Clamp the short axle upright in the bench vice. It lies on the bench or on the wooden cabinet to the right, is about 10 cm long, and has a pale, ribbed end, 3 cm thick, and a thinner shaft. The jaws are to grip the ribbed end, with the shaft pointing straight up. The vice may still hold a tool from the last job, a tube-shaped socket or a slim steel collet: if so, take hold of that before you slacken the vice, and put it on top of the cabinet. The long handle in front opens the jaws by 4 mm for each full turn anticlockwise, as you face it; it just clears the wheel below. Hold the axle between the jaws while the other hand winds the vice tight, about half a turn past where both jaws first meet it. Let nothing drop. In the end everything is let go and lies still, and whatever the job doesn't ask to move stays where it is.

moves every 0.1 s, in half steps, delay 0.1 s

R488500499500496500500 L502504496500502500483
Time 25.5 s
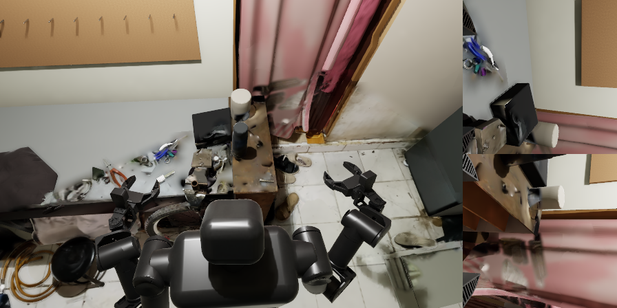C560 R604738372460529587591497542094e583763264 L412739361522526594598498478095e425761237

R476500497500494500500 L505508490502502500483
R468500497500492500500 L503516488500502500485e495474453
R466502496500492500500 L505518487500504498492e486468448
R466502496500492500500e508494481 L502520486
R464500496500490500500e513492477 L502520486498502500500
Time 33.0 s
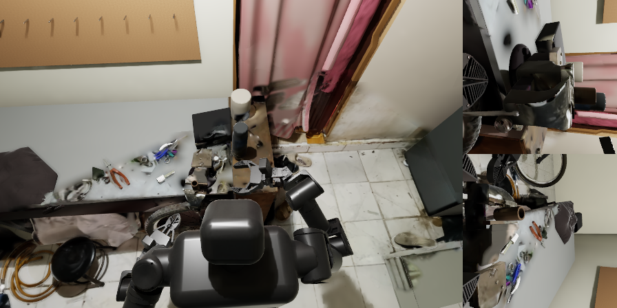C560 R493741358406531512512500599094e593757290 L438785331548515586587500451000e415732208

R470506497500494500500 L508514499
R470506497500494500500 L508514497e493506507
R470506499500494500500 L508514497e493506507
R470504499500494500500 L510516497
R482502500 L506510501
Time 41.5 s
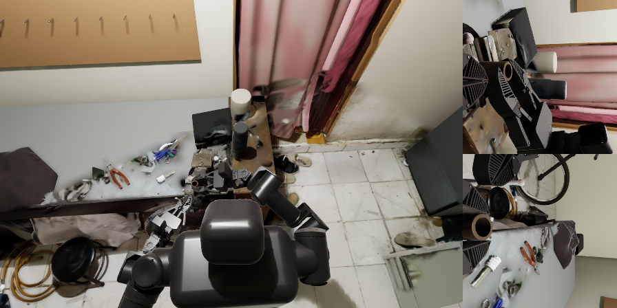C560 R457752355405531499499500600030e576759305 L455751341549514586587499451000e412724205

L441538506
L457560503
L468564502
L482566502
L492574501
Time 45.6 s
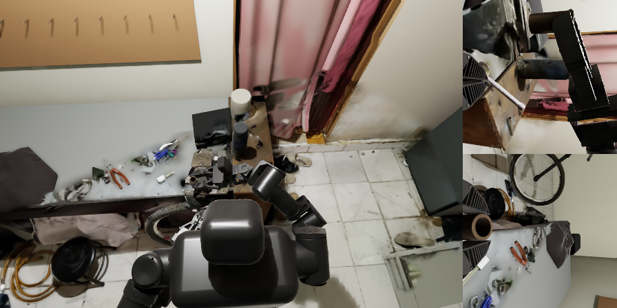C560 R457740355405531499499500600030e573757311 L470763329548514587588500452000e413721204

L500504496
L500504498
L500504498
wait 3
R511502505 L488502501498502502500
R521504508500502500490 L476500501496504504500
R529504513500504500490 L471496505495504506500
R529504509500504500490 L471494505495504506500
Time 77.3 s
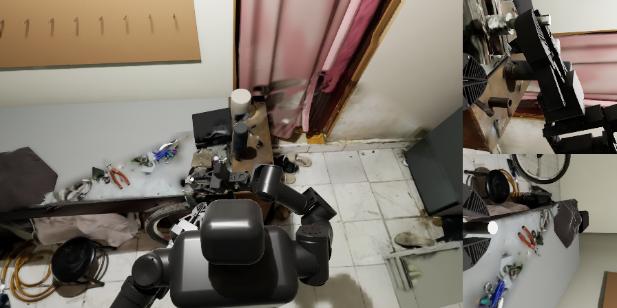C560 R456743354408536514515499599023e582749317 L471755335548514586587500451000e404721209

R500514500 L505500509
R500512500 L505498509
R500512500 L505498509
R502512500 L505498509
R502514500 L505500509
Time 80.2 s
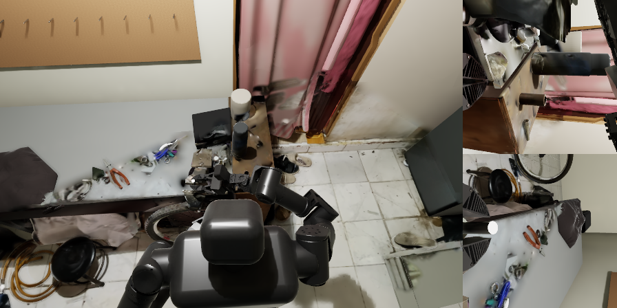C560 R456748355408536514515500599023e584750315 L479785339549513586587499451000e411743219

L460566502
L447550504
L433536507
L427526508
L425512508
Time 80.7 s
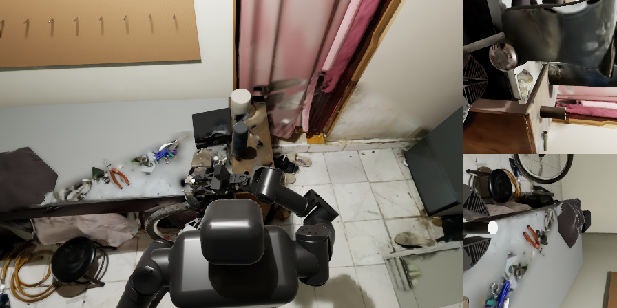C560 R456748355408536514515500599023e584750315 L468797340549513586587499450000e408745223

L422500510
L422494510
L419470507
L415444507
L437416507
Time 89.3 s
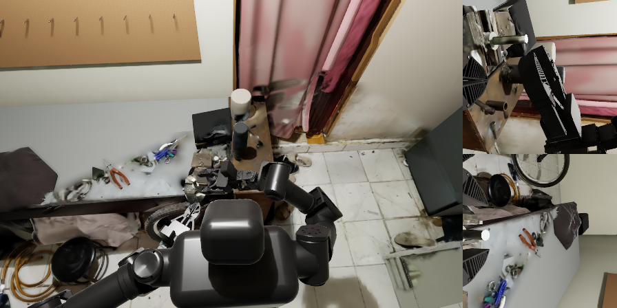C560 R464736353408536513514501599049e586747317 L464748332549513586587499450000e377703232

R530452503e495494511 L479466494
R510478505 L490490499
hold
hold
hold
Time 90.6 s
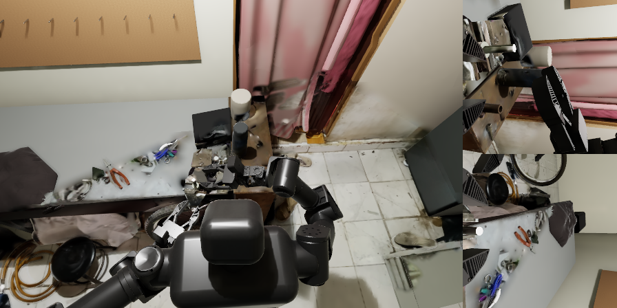C560 R469728353408536514515499599049e586746319 L461742330548514586587500451044e380694224

hold
hold
hold
hold
hold
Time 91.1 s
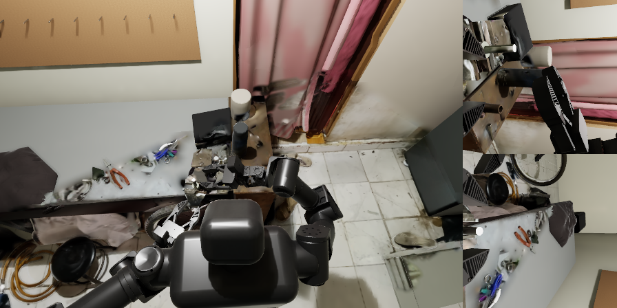C560 R469728353408536514515499599049e586746319 L461743330548514586587500451049e380694224

hold
hold
hold
hold
hold
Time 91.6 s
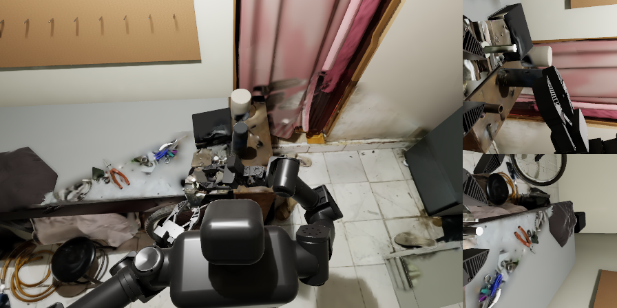C560 R469728353408536514515499599049e586746319 L461743330548514586587500451049e380694224

hold
hold
hold
hold
hold
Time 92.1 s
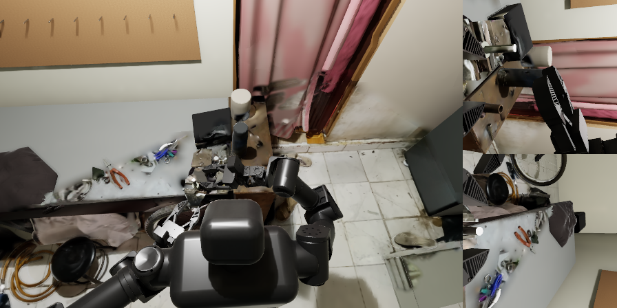C560 R469728353408536514515499599049e586746319 L461743330548514586587500451049e380694224

done
